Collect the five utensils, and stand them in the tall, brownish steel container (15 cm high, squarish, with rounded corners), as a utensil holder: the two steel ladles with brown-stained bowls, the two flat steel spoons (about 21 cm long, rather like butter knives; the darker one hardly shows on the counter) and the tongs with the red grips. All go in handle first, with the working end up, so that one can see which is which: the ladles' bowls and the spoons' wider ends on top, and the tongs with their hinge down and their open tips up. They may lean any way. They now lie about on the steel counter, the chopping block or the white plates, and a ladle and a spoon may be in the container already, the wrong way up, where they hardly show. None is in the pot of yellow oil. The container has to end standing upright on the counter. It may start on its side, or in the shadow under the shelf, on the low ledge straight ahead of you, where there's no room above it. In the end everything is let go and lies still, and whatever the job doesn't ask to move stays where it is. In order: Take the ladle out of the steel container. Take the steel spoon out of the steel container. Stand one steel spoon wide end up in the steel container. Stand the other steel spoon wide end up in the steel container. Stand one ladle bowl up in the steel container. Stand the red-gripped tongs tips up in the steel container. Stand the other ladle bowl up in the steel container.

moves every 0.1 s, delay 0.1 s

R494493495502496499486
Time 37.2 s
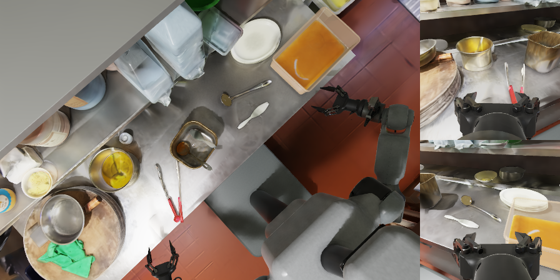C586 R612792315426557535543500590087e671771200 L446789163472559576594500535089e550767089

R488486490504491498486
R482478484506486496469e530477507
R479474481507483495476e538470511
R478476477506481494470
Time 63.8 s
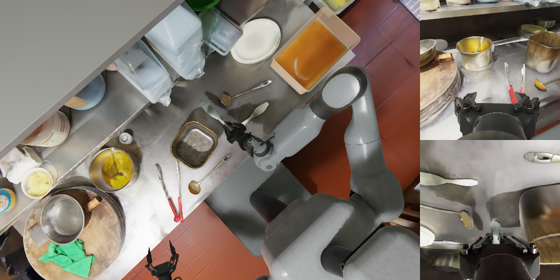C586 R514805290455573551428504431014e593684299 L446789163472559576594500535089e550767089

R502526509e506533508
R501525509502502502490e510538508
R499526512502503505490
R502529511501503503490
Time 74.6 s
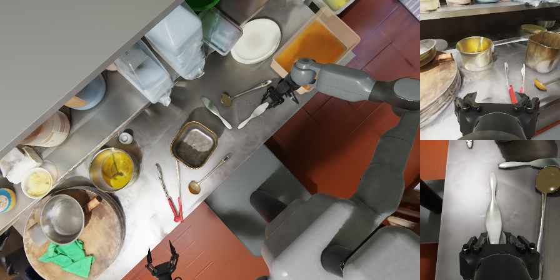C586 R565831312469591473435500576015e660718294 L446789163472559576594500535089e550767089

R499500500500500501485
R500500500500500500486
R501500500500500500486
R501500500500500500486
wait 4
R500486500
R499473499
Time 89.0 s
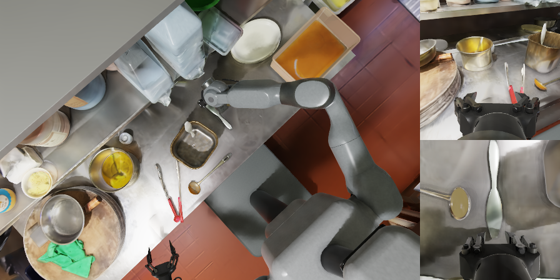C586 R493827320486598516426500432046e582704297 L446789163472559576594500535089e550767089

R501508499
R501508499
R501508499
R502508500
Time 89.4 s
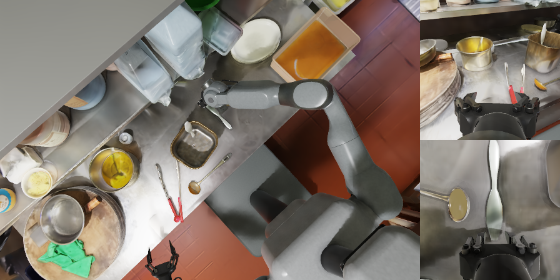C586 R493829320486598516426500432046e581706297 L446789163472559576594500535089e550767089

R502508500
R502506499e495500497
R501506499e494500497
R500506500
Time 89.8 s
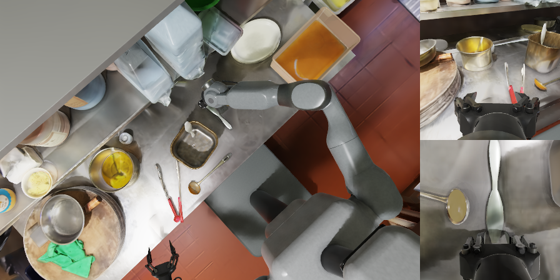C586 R493831320486598516426500432046e581706296 L446789163472559576594500535089e550767089

R500500500
R500500500
hold
hold
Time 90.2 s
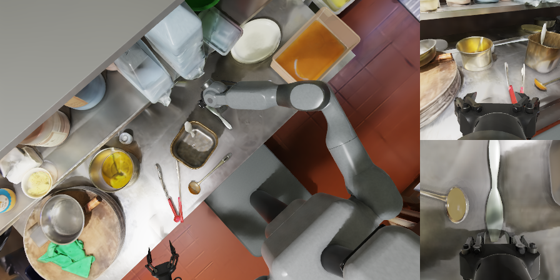C586 R492831320486598516426500432046e580706296 L446789163472559576594500535089e550767089

R501501499500500500460
R501501499500500500460
R501501499500500500465
R501501499500500500485
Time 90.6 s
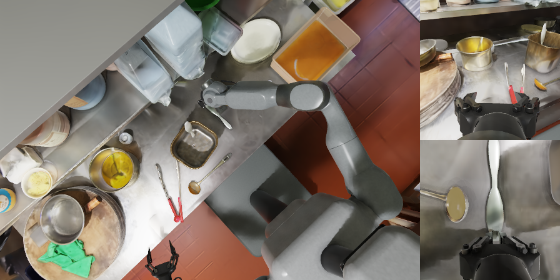C586 R492831320486598516426500432013e580706296 L446789163472559576594500535089e550767089

R501501499500500500487
R501501500500500500487
R501501500500500500487
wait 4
R501487499
R500472499
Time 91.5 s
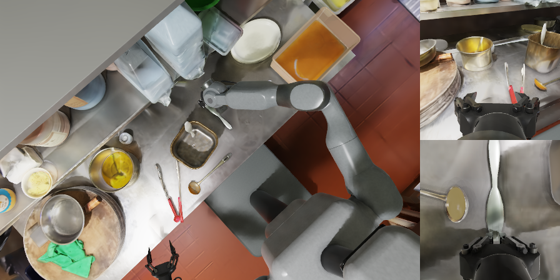C586 R493831319486598516426501432013e581704296 L446789163472559576594500535089e550767089

R494452498503498502490
R489440496506497504490
R486438486508495506490
R485439482511493506490
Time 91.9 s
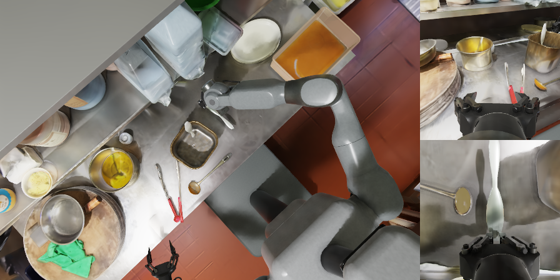C586 R491812317482596522429503430013e585693298 L446789163472559576594500535089e550767089

R485441478512492506490
R483441476513491507490
R483443475513491509490
R483444473513491510490
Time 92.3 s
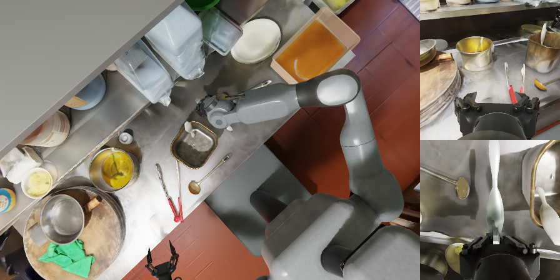C586 R486790308470588536436510424013e589680297 L446789163472559576594500535089e550767089

R483446472513490511490
R482447471513489512490
R484452472511490513490
R485456472510490514490
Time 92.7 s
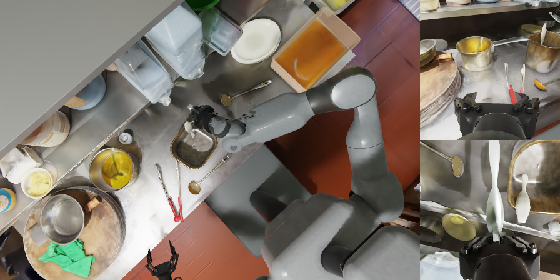C586 R479769296448572546446514417013e592671295 L446789163472559576594500535089e550767089

R486460473509491515490
R486464473508491515490
R486467474507490515490
R487468475506491516490
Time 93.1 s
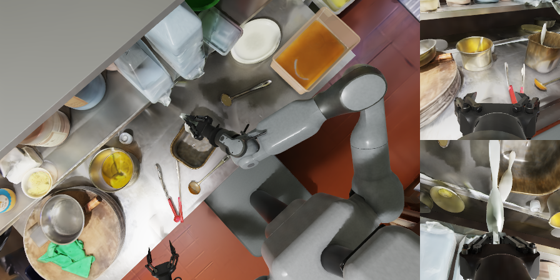C586 R473756286430555545454513412013e595669295 L446789163472559576594500535089e550767089

R489470476504491516490
R489472476504491516490
R489474477503491516490
R489477476502491516490
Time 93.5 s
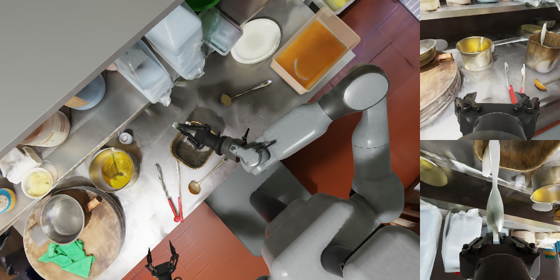C586 R468743276413533537463508407013e596670296 L446789163472559576594500535089e550767089

R490477477502491516490
R490478477501491516490
R489479478501492516490e500530510
R489479478501492516490e500538512
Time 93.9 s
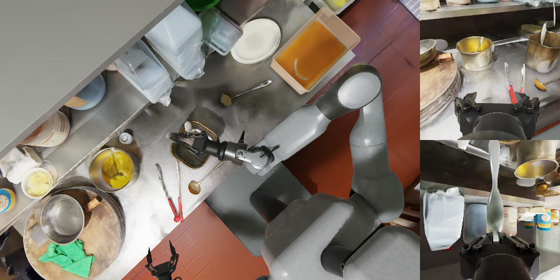C586 R463732265404509525475504403013e595675297 L446789163472559576594500535089e550767089

R493489491499496510490
R497498501499499503490
R498497502
R499496502
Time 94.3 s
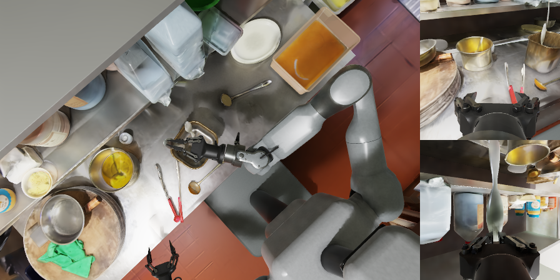C586 R462730262402502521479501402013e595683300 L446789163472559576594500535089e550767089

R499496501
R498496501
R498497501
R499498500
hold
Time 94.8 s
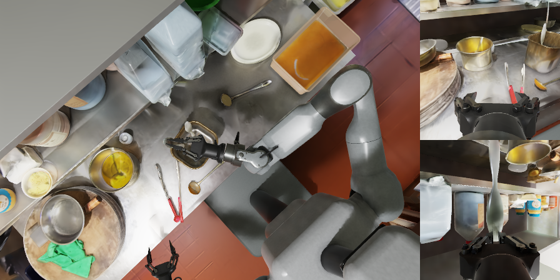C586 R461729263402501521479501402013e595683300 L446789163472559576594500535089e550767089

hold
R500511499
R499524499
R500540501e496539506
R500544501e499548507
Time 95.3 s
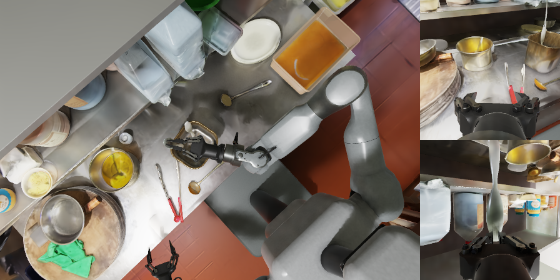C586 R461735262402500520480502402013e594688300 L446789163472559576594500535089e550767089

R501540504498502498490
R501539504
R500539500e501542501
R500535500e507543502
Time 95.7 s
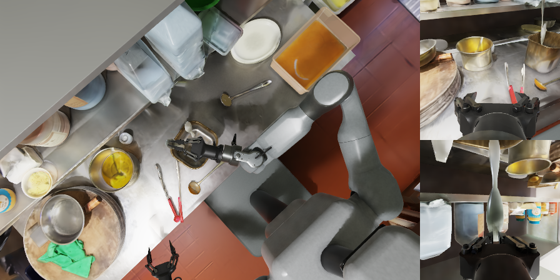C586 R460749262402500521479502402013e593702301 L446789163472559576594500535089e550767089

R501535503
R500536503
R501532501e506533497
R501534499e509538496
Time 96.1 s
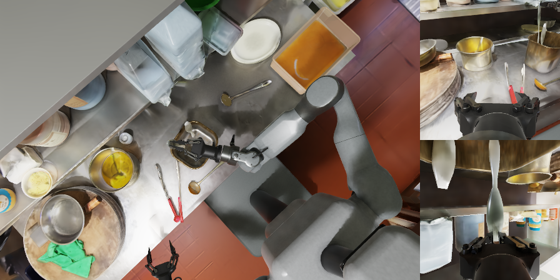C586 R460761262402501521479502402013e594715301 L446789163472559576594500535089e550767089

R501535503
R501532503
R499526499e505526494
R498522498e508528494
